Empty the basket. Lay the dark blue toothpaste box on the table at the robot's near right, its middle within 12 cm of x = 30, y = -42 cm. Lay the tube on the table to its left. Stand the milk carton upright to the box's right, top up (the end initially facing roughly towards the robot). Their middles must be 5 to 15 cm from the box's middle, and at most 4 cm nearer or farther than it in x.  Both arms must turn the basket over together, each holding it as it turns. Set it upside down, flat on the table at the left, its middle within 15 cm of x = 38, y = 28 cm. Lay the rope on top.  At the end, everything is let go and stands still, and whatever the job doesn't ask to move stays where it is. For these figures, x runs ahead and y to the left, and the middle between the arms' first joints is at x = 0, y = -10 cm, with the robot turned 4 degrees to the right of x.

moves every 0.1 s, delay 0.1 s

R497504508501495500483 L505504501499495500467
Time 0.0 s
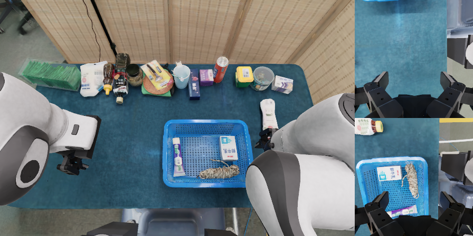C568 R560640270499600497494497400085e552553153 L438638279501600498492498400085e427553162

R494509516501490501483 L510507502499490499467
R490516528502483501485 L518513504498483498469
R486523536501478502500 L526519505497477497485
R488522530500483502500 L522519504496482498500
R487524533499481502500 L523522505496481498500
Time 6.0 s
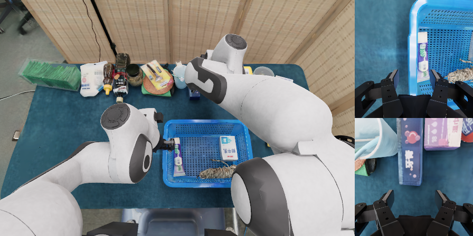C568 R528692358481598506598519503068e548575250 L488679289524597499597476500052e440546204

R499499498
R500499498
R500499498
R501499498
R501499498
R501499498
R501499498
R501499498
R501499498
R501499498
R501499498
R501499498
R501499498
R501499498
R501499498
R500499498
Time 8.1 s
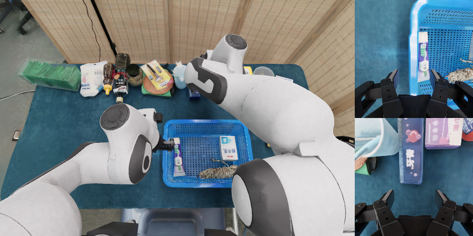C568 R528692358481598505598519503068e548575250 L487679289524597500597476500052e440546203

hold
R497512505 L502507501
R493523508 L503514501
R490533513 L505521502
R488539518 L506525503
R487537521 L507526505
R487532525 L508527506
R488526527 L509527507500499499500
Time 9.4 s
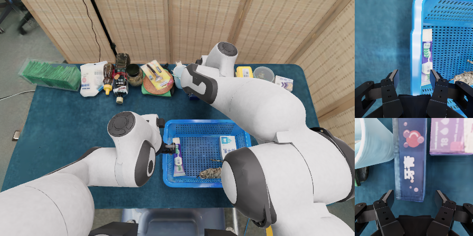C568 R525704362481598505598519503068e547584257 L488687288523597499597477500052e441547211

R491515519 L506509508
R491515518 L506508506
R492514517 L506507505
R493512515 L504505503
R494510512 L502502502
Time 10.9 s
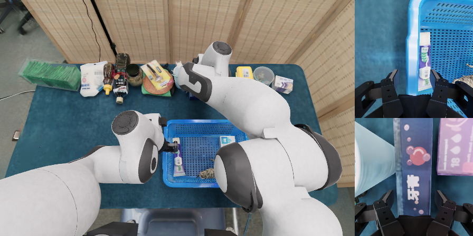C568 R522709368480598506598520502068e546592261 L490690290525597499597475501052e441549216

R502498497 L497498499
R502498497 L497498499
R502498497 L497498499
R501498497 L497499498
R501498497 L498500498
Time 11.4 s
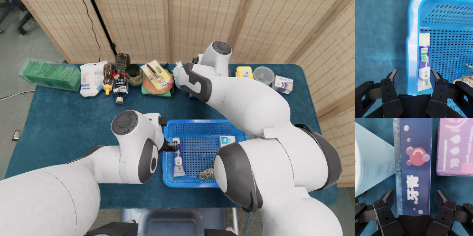C568 R522709369481598506598519503068e546592261 L490690290525597500597475501052e441548216

R501498497 L498500498
R501498497
R501498497
R501498497
R501499497
R501499498
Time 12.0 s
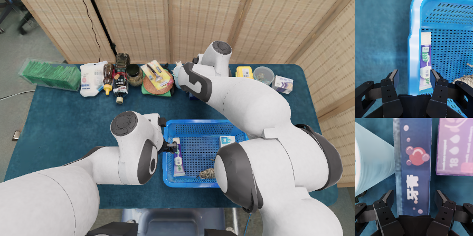C568 R522709368481598506598519503068e546591261 L490689289524597500597476501052e441548215

hold
hold
hold
hold
hold
R499501501501500500468 L500500501500499500460
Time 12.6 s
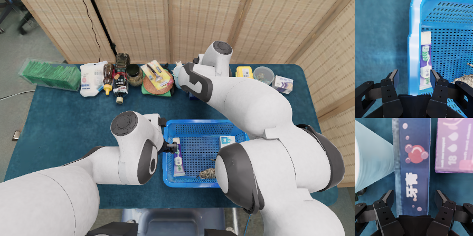C568 R523709368481598505598519503068e546591260 L490690289524597500597476500052e441548215

R499501501501500500468 L500500501500499500460
R500501501501500500470 L500500501500499500460
R500501501501500500486 L501500501500499500476
R501501501501500500491 L501500501500499500492
R500501501501500500492 L501500501500499500494
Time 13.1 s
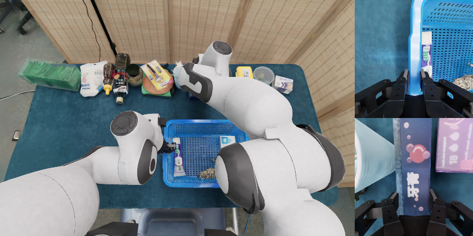C568 R522709368481598505598519503044e546591260 L490690289524597500597476501017e441548215

R500501501501500500492 L501500501500500500494
L501500501500500499494
hold
hold
hold
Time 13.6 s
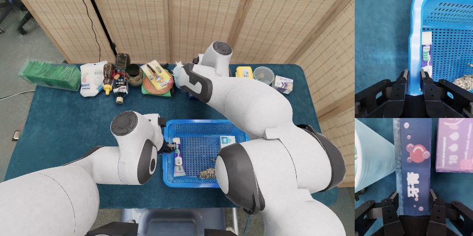C568 R522709368481598506598519503044e546590260 L490690289524597500597476501017e441548215

hold
R500497495 L486500502500500499484
R501492488 L472500504
R501489479 L457500505
R501485470 L447500505
R501484470 L450499502
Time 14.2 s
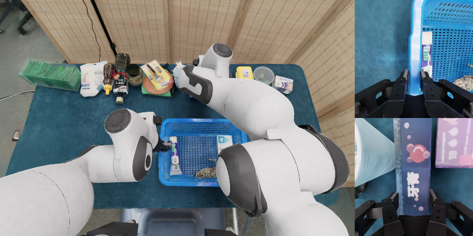C568 R523708366481598507598519502044e546588259 L484690291524597500597476500017e440548215

R501481468 L450499500
R501480466 L451499498
R501482470 L458499497
R502483468 L456499497
R503483467 L454499498
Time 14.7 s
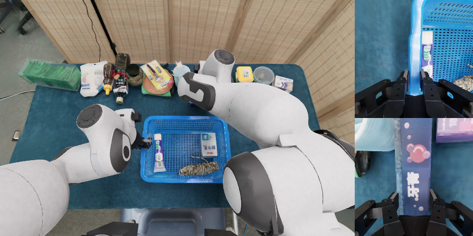C568 R523704354482598507598518502044e547578253 L465690294524597499597476501017e436547213

R503484470 L458499498
R510483469499500500490 L455499499
R516482468500500498490 L453499499
R518483472 L458499499
R527483473500501496490 L459499499
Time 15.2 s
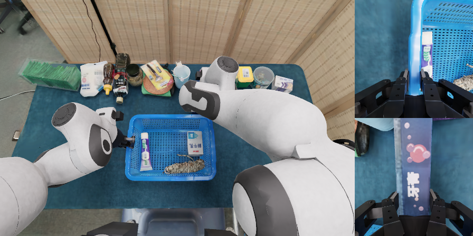C568 R525702345483598506599517502044e548571247 L452690295525597500597475502017e434547213

R536483473500501493490 L460499499
R543483473500501491490 L459498500
R535485479500501493490 L466498499
R530486475500502494490 L465498500
R527487470500502494490 L465498502
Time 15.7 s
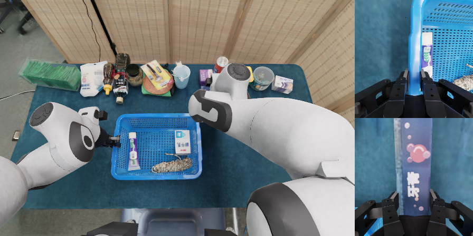C568 R538698336490599506600509502044e550564240 L439690295525597500597475503017e431547213

R529488465500502494490 L462498503
R524489470500503495490 L468498504
R520489466501503497490 L469499505
R517490463501502497490 L471499506
R517491457501502498490 L469500506
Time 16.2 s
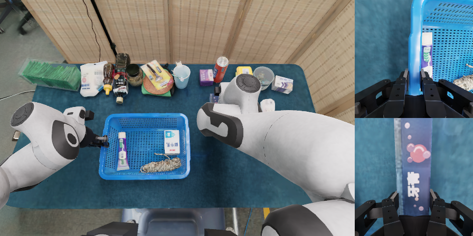C568 R547697324496600506600504501044e551559233 L427689296525597501597475503017e429547213

R514492464 L474501506
R513492462 L482502506
R513492461 L490503505
R514493457 L495504505
R513493464 L496504505
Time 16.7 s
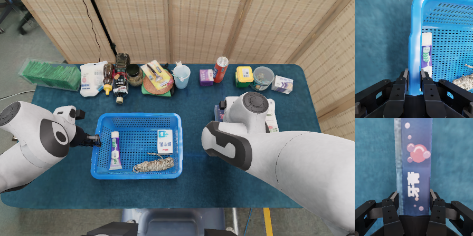C568 R551698310497600506600503499044e552554225 L421688296525597501597475503017e428547213

R514493463 L497504505
R515492462 L497504505
R517493458 L497504504
R515493465 L497504503
R515493464 L498503501
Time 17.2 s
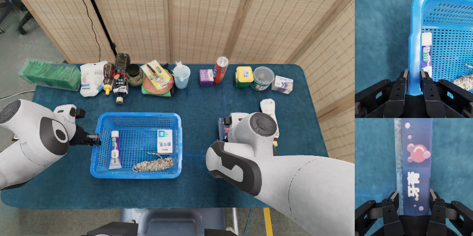C568 R554699294498600506600502499044e554551216 L420688297525597500597475501017e427547214

R515493462 L499502499
R516493459
R514493466
R513496467
R512499470
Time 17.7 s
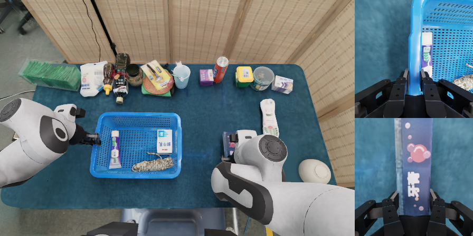C568 R558700279498600506600502499044e555548208 L420689298525597500597475501017e427548216

R511500476
R509505481
R508507487
R506508492
R504506497
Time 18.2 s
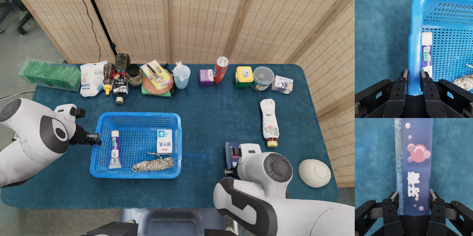C568 R560703269498600507600502500044e556547205 L420689298525597500597475501017e427548216

R502508500
R501510502
R502512503
R501514503
R501514503
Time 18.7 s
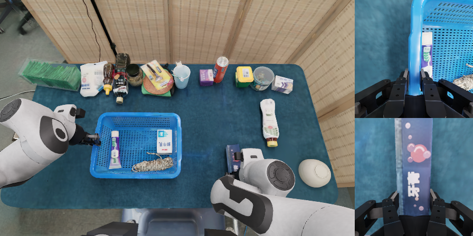C568 R561705266497600508600503500044e555548207 L420689297525597499597475501017e427548216

R499515504
R499512506
R500509509
R502507511
R503505512
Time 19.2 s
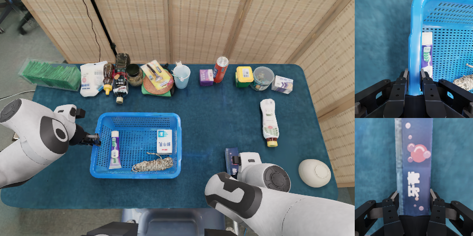C568 R560708264498600508600501501044e553549211 L420689297525597500597475501017e427548216

R502505512
R502505512
R501505511
R500505507
R499504503
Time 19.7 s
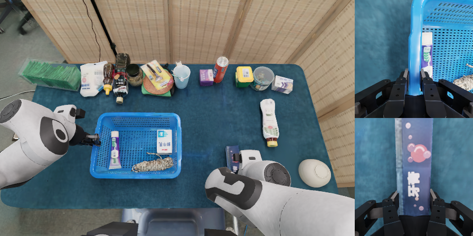C568 R561708267498600508600502499044e553549213 L420689297525597500597475501017e427548215

R499502500
R499502500
R499502500
R499502500499500500525 L501500501500501500537
R499502500499500500525 L500500501500501500537
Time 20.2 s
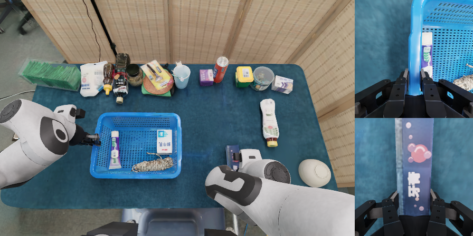C568 R561708267498600508600502500044e553550214 L420689297525597500597475501017e427548215

R499502500499500500525 L500500501500501500537
R499501499499500500513 L500501500500500500525
R499500498 L499502499500500500512
R499499498 L499502499
R498498498 L499502499
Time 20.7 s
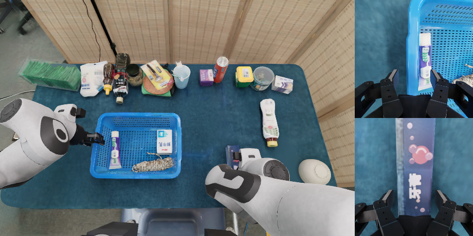C568 R562709267498600507600502500068e553550215 L420689297524597500597476500053e427548215

R497498498 L499502499
R497498498 L499502499
R497498498 L499502500
R499498498 L498502500
R500498498 L498501501
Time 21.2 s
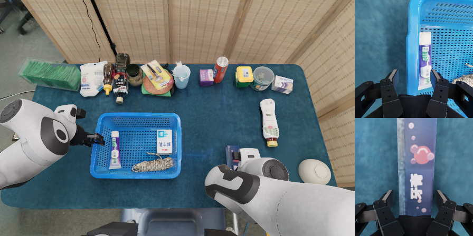C568 R561709267498600507600502500068e553550215 L421689297524597500597476501053e427547214

R501488499 L496486501500501500500
R500478501 L494471500499503500500
R497465508502501499500e516486446 L501462498498511498500
R493454515504500498500e512485436 L509457497498518497500
R491449524507500497500e506487436 L518465496498522496500
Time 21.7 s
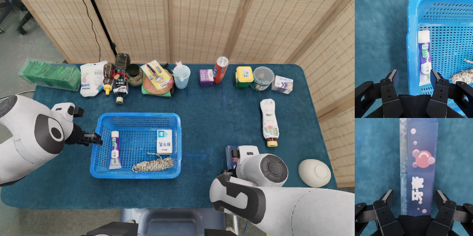C568 R560706270500600506600500501068e555549210 L420682296525597496597475493053e428547211

R493449530509500496500 L524476494497524496500
R496460525508500496500 L522487495497519497500
R495466528507499495500 L527495496497519497500
R494469532507499495500 L530498496497521497500
R495474529506499495500 L527499497497518497500
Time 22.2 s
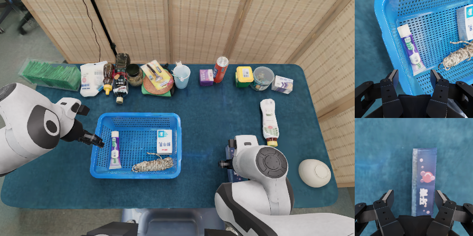C568 R556692278504599514600496501068e555546196 L426677294526596489592472471053e430546206

R495472532506499495500 L529500497497520497500
R494470535506499494500 L531502496496523497500
R497475528505499495500 L526502498496519497500
R497475527505499495500 L529504498496520497500
R498476525505499495500 L532505498496522497500
